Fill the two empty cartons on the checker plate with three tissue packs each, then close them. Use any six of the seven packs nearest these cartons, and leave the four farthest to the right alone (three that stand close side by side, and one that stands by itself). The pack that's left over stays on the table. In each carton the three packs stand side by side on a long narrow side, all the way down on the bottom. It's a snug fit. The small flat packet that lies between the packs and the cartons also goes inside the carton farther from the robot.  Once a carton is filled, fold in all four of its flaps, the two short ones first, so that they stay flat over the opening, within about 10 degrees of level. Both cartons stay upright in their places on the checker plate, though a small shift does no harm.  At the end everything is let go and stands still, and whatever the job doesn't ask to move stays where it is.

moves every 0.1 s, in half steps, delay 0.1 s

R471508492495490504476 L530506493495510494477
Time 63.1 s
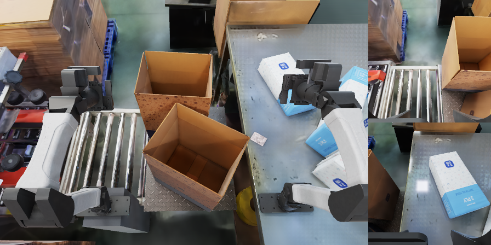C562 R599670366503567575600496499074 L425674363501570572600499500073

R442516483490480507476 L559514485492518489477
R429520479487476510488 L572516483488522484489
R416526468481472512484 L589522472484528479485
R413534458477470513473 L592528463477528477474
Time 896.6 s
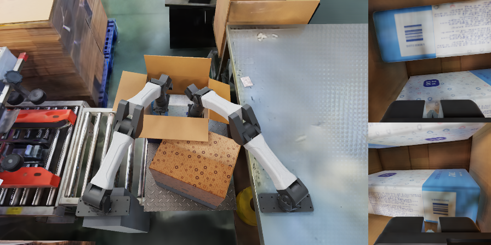C562 R507758378477597499596523486000 L472761399502599513599500485000

R500496500
hold
R499496498
hold
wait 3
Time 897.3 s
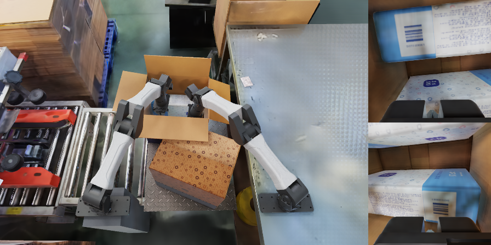C562 R507758378476597499596523486000 L472761399502599513599500485000

R501496504502490499500 L494504495500490500500
R500496510502482499500 L486508488502480499500
R500496510502482499500 L487514490502482499500
R510504500500484497500 L492504503506486498500
R524512479493488490500 L497504512507492500500
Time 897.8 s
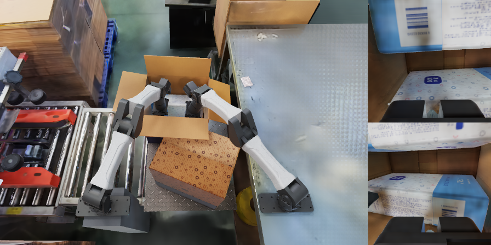C562 R504756381473596501596527491000 L470765395501599510600500491000

R523514480496490491500 L492516503503494500500
R518514487497492492500 L489528498501494502500
R514514492500494493500 L485538494500494503500
R504500505503494498500 L485536514507494502500
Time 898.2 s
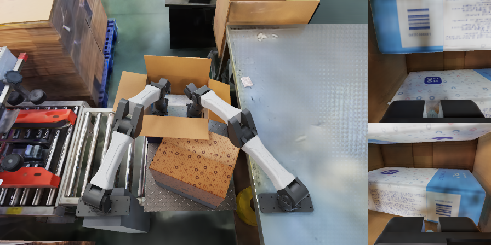C562 R507758378476597496597524491000 L470765395501599510600500491000

R502502509504496499500 L487532535517494502500
R503508508 L487534542520494503500
R506516498 L486538548521494501500
R509522496 L485542549522496503500
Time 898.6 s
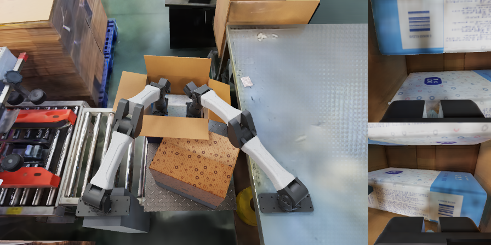C562 R506757380474597498597526494000 L470765396501599511600500491000

R508522497 L486548551522496503500
R506520501 L485552546521496504500
R504520502 L486554541518496504500
R502534503503502498500 L487554525511496504500
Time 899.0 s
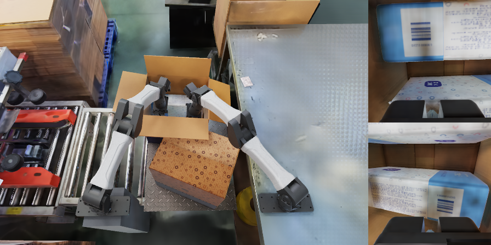C562 R506758379475597497597525494000 L471765400502598517600500492000

R502546503 L486554508504496505500
R502552503 L484554499
R502558506 L484554492
R504560505 L483554490
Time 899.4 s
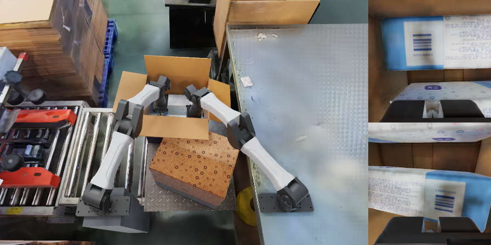C562 R506762379475597497597525494000 L471765403502598520600500492000

R505560504 L484554489
R504542505503502498500 L484554485496498505500
R498516514507502500500 L484552482496498505500
R498510517507502500500 L487544482495498504500
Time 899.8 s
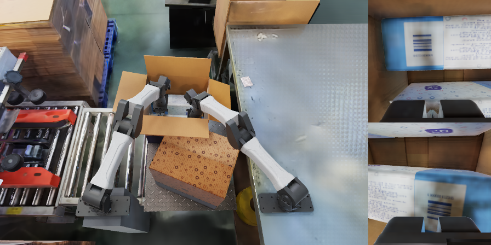C562 R507768377476597494597524494000 L471766403502598520600500492000

R499512518509502498500 L487536480495498504500
R500510520509502498500 L490524487497498502500
R501510522512502499500 L492510493498498501500
R501510522512502499500 L493500498501498502500
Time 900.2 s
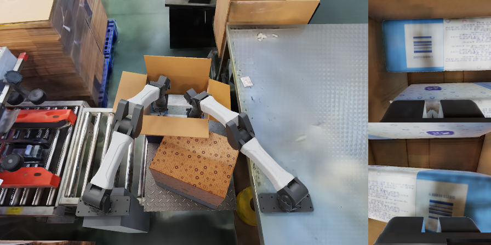C562 R507768377475597495597524494000 L471766403502598521600500493000

R501510522510502500500 L494492502503498500500
R500508523510502500500 L495486506
R500506523509502498500 L496480508506498501500
R500506523509502498500 L496478511506498501500
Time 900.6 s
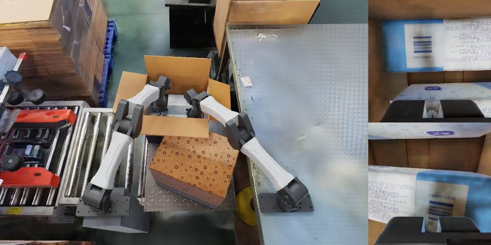C562 R507768378475597495597525494000 L471765403502598521600500493000

R501508522509502498500 L496472511506498501500
R502508519509502498500 L497466510506498501500
R502508519509502498500 L497462510507498500500
R502508519509502498500 L497458510507498500500
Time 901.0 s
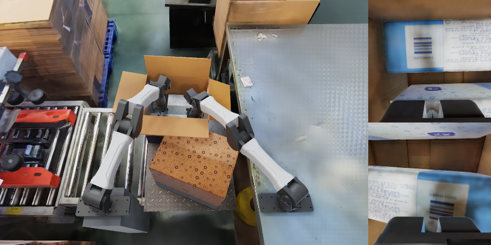C562 R507768378475597495597525494000 L471765404502598522600500493000

R502508519509502498500 L497458510507498500500
R500508517509502498500 L498460511506498501500
R499506516507502500500 L498462511506498501500
R500506513506502501500 L498462511506498501500
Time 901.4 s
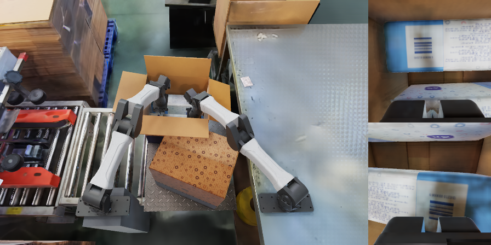C562 R507768379476597497597524494000 L471765404502598522600500493000

R498506511 L498462511506498501500
R499506508 L498462511506498501500
R499504508 L497462510506498501500
R499504506 L498466511506498498500
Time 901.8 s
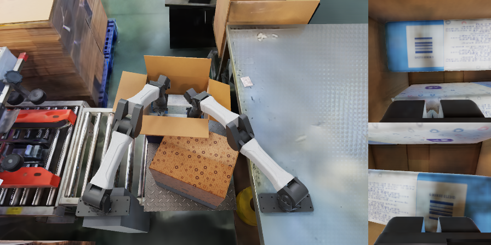C562 R507768380476597499597524494000 L471764403501598522600500493000

R498504501 L501472512506498498500
R499504498 L500488507
R498504497 L497506500
R499504496 L496516495
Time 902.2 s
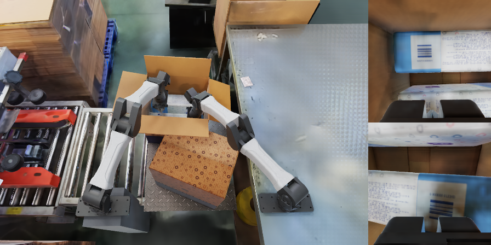C562 R507768381475597500597525494000 L471758405502597525600500493000

R501504494 L496516495
R500504493 L500510500
R500504493 L502508503
R501504492 L504506505
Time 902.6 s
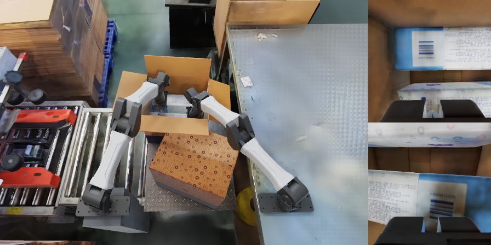C562 R507768381475597500597525494000 L470759404501597524600500494000

R501504492 L502506503
R501504492 L502506503
R501504492 L502506503
R501504492 L501506502
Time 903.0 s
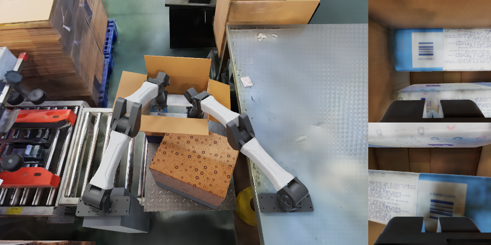C562 R507768381475597500597525494000 L470759405502597525600500494000

R501504492 L502506499
R501504492 L500506497
R501504492 L500506497
R501504492 L500506497
R501504492 L500506497
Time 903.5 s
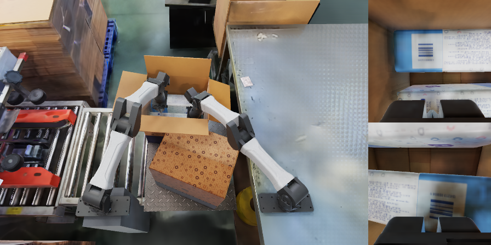C562 R507768381475597500597525494000 L471759405502597525600500494000

R501504492 L500506497
R499504496500500497500 L501512527514502499500
R499504498502502496500 L501520557529502498500
R499504498 L501518554527502499500
R499504498 L502520562530502500500
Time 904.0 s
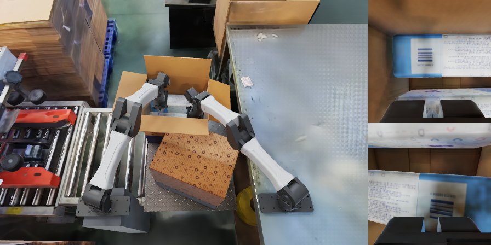C562 R507768382475597501597525494000 L471762408503595530600499494000

R499506498502502496500 L501528567530502500500
R498506494 L499548551523504500500
R498506487 L496568531512504503500
R498506481493502498500 L494566512505504504500
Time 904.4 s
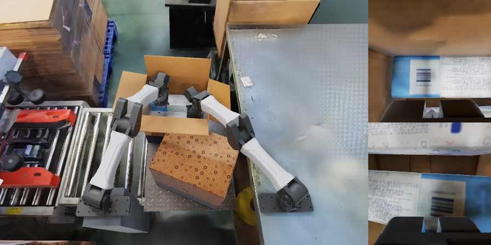C562 R507768384476597506597525495000 L473764417504590543600498495000

R501506474490502497500 L495548506502504503500
R503506470488502497500 L498520501
R505506474488502497500 L497516490500504503500
R504498489493502498500 L492524466489506506500
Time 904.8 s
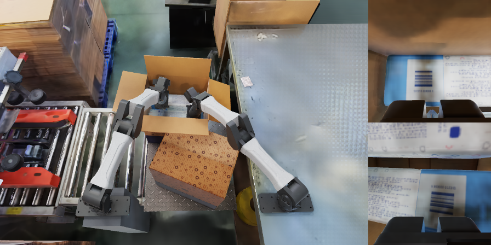C562 R507770385476597508597524494000 L472770417504589545600498495000

R501492502500502500500 L489528446480506507500
R502490509501502502500 L485530424469506509500
R502490513504502502500 L483534405459506509500
R498490511 L482528390450506510500
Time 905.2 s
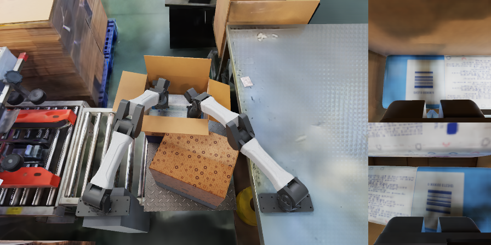C562 R507771385477597507597524494000 L472772418504588546600498495000

R498490511 L480522377443506511500
R497488510 L480516374440506510500
R497488510 L483512375442506509500
R497488510 L486512382445506507500
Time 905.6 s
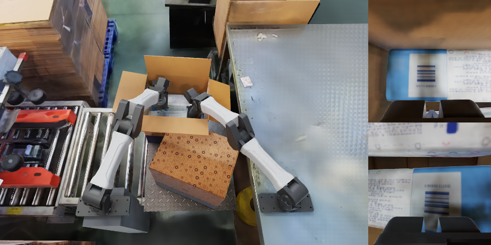C562 R507771385477597507597524494000 L471770415502591541600500495000

R498488511 L487516384445506507500
R496484515 L488514398452506506500
R496484521507502502500 L488518408459506506500
R497484520505502504500 L489526413461504505500
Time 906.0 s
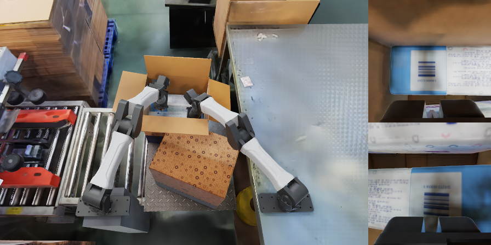C562 R507772383477597505597523494000 L471768413502593537600500495000

R496484518505502504500 L490528417464506505500
R498486497497500502500 L489526423465506504500
R496488475488498501500 L488524428468504504500
R495482464484496502500 L490522437468504504500
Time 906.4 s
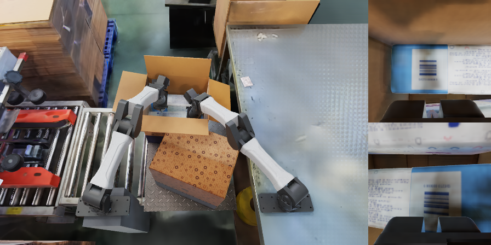C562 R507771384477597506597524494000 L470768413501593536600500495000

R494478449478494501500 L493518445470506503500
R497468452480496500500 L499504448472506503500
R501456454480496500500 L501492452476504501500
R499432463483496500500 L500466450480504500500
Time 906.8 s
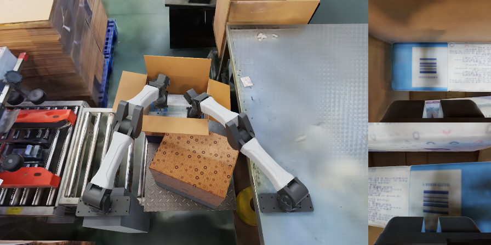C562 R507771382477597503597523494000 L470767412500595532600501495000

R493404475488498501500 L502440453484504499500
R485400486494498505500 L503442458486504498500
R481404494496498508500 L506450468489504498500
R481418494496498508500 L511458484495504496500
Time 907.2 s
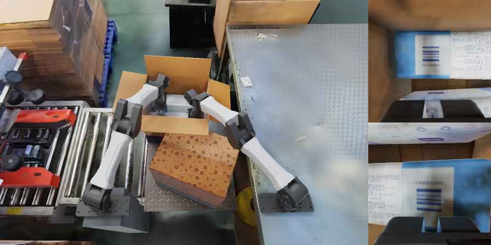C562 R509768380479598500598521493000 L469764407499596527600502495000

R486432488495498506500 L512462486495504496500
R486438485494498505500 L512462486496504495500
R486442485494498505500 L512460489496504495500
R484446492496498505500 L511462494499504496500
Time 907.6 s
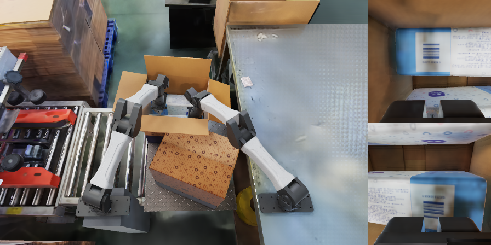C562 R509766379480598497598520492000 L468763405499597524600502495000

R483454498500498507500 L511470502
R484466502502498506500 L506484501
R490484497 L502500496
R497508492 L500510493
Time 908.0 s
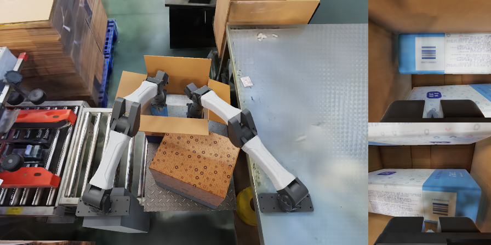C562 R507758380476597499597524493000 L470758407501596526600500494000

R505524486495498496500 L500512493
R508524487495500496500 L499510496
R509524488495500496500 L499510496
R508524491 L499510496
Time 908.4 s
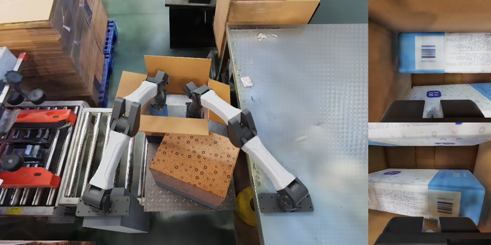C562 R507758379476597498597524493000 L469758406501597526600500494000

R503512500 L500508497
R501510502 L501504502
R503512500 L501504502
R503514498 L501504502
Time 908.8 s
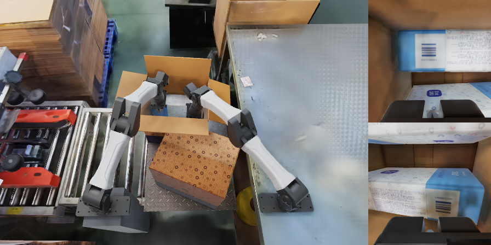C562 R506758379476597498597524493000 L469759405501597525600500494000

R503514498 L501504502
R503514498 L501504502
R503512498 L500504503
R501506502 L501504502
L500504503
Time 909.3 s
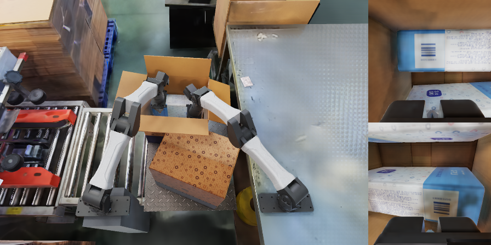C562 R507759378477597497597523493000 L469759405501597525600500494000

L500504503
L500504503
L500504503
L500504503
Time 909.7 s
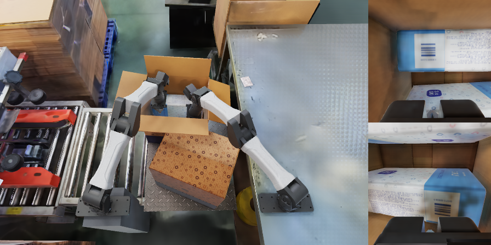C562 R506759379476597498597524493000 L469759405501597525600500494000

L500504503
hold
hold
hold
hold
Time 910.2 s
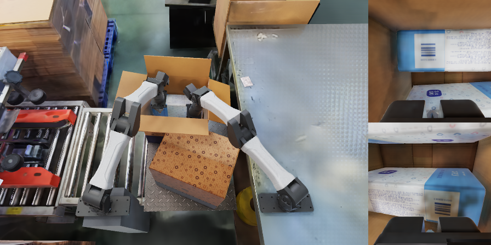C562 R506759379476597497597524493000 L469759405501597525600500494000

R502494503502500499500 L505502494494500499500
R502486506 L511502484488498497500
R502486506 L505510464484500499500
R500488507504500499500 L497520437480500500500
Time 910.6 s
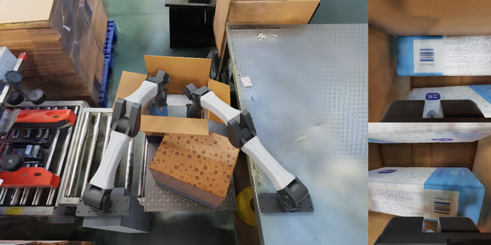C562 R506758379476597497597524493000 L470758408502596527600500494000

R503496500 L491534429477498503500
R504502499 L492524446481498502500
R504498502 L501502482493498498500
R492476519510500503500 L497514477492498499500
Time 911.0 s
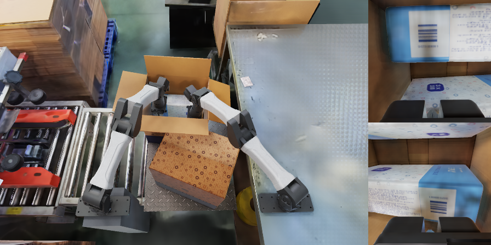C562 R508761377479598494598521492000 L469765400499598517600502493000

R490474520511500504500 L494526469488498501500
R490474520510500503500 L491538464487498502500
R492478519510500503500 L491534482494498502500
R492482516508500504500 L492534499500496500500
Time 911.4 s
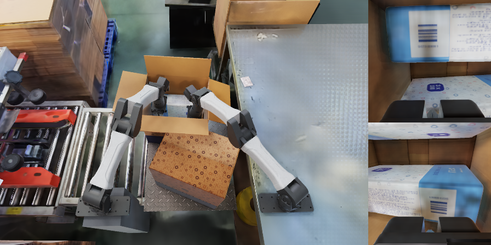C562 R507760378478597496597522493000 L469765400499598517600502493000

R499494508 L492534506503496500500
R501502504 L491536514506498501500
R500508503 L492538519508498501500
R500510500 L493540520508498501500
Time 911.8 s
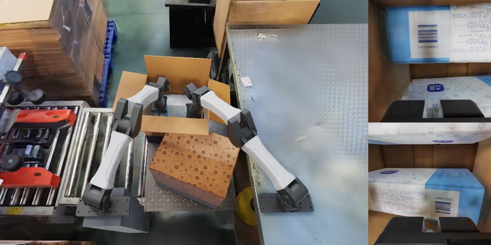C562 R506758379476597498597524493000 L469766400499598518600502492000

R500512500 L493542518508498501500
R501514502 L495546516507498500500
R501528502 L495546506
R505550496 L494546499500496500500
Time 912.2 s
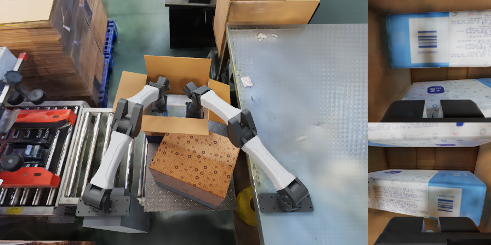C562 R505756381474596502596527494000 L469766403499598521600503492000

R510574487495500494500 L494546492
R519600476490500490500 L492546486494496499500
R526608468486500488500 L491546484494496499500
R524604472487500490500 L491546484494496499500
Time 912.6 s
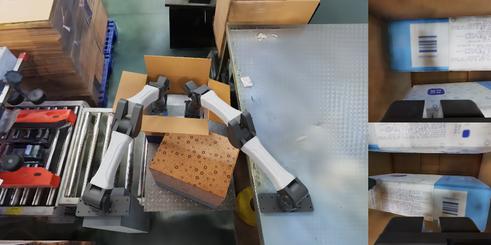C562 R504759383473596503596527495000 L469766404499597523600503492000

R521586474490500490500 L493544480493496500500
R517572477491500492500 L493544478492496499500
R516558481492500493500 L495536474492496499500
R515552484494500495500 L495532471489496498500
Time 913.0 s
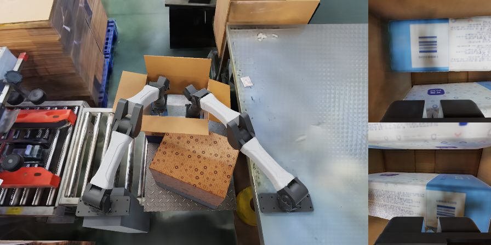C562 R505763382474597502596526494000 L469766404499597523600503492000

R516552485495500494500 L497522472489496498500
R516552488495500494500 L498510471490496497500
R518550487495500494500 L500496480492496496500
R516546488495502494500 L502480486495496496500
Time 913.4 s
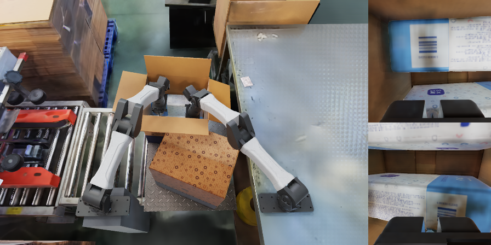C562 R505764382473596502596527494000 L469766404499597523600503492000

R516544491497502492500 L502466499499496496500
R515544494497502492500 L502454509505498496500
R516544498500502493500 L502452536516498495500
R516542501501502492500 L504452562528498494500
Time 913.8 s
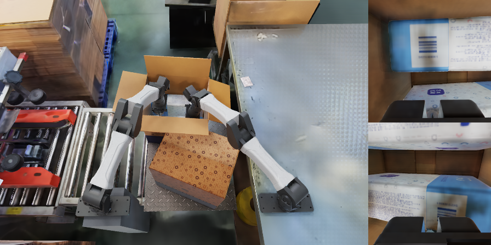C562 R505764382473596503596527494000 L469766404499597523600503492000

R516544501501502492500 L507464582537496492500
R516546501500502493500 L511476600544498492500
R516548491495502494500 L514498585537498492500
R517554477490500493500 L512520562525498493500
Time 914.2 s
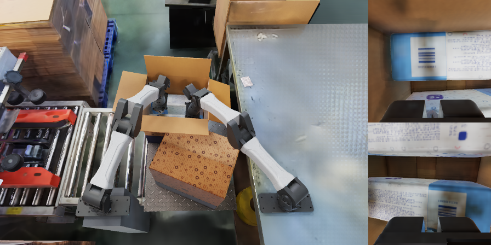C562 R504762385474596507596527495000 L470766410501595532600501492000

R519558473488500491500 L503532530510498497500
R519558473488500491500 L497532510
R519558476490500493500 L496512498
R520556480491502492500 L498492497
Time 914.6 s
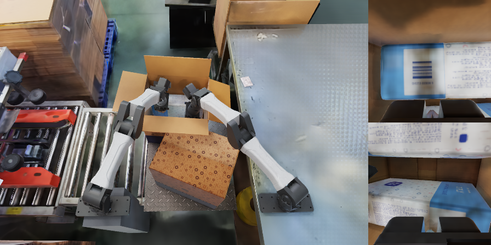C562 R504762385474596508596527495000 L471773413503593537600500492000

R519556496497502492500 L494492479496498501500
R520556510502504493500 L489490458485498504500
R520554523506506495500 L491474459482498503500
R521552531509506496500 L488480441474498505500
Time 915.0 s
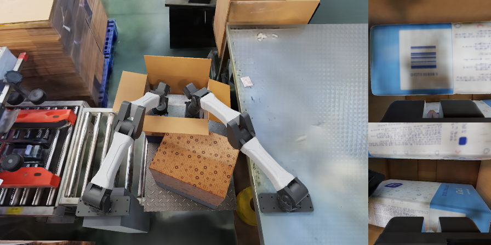C562 R504762386474596510596527495000 L470778409502594533600501492000

R522552526506506495500 L486474432469498506500
R523554517504506495500 L489468433468498504500
R522558506500504493500 L492464436468498504500
R519560496497502492500 L493460435467498503500
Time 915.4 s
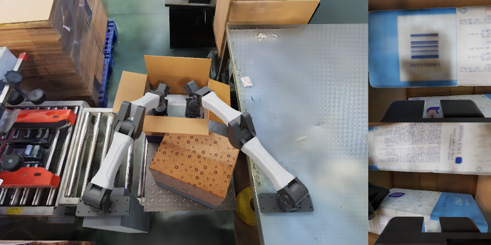C562 R505761392473595518596528495000 L469778405501596528600502492000

R520560490495502494500 L493460438468498501500
R519560488494502492500 L494464439468498501500
R519558488494502492500 L494466449474498502500
R519558488492502493500 L494466459480498503500
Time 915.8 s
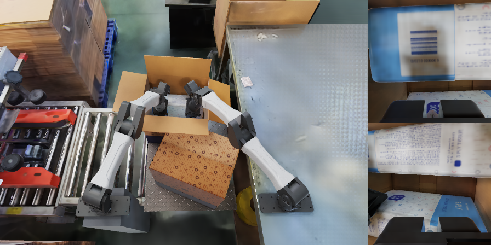C562 R505762393473595519596528495000 L469776404501597525600501492000

R518554484491502494500 L493476460481496502500
R516540481491500494500 L493476465484496502500
R512536453481496494500 L493472478488496501500
R512538426470494493500 L494468492494496499500
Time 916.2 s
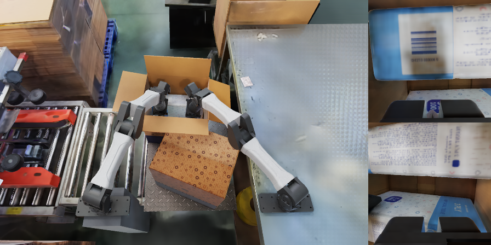C562 R505765393474595519596528494000 L469775404501597524600501491000

R512534406462492493500 L495464506497496500500
R511530386454488492500 L496460518500496500500
R517520387453490491500 L500446520
R516506385454490489500 L502442509499496498500
